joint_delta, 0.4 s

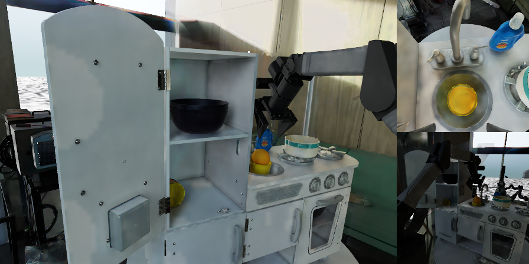R joints -19 135 133 -51 -1 -2, 536 -182 131, 59 -18 -79, -29 -96 0, 74. Camera 45 476 323, 78 -58 -23, -59 -81 3

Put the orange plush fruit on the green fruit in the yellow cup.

R499476507481500500500
